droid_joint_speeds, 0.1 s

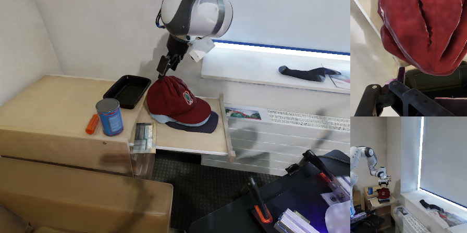R joints 8 29 6 -116 13 162 -37, 654 164 95, 25 18 -95, -58 81 0, 86. Camera 70 425 438, 67 -35 -66, -43 -90 6

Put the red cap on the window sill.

[0.01, 0.05, 0.00, 0.01, 0.01, 0.04, -0.01, 0.00]
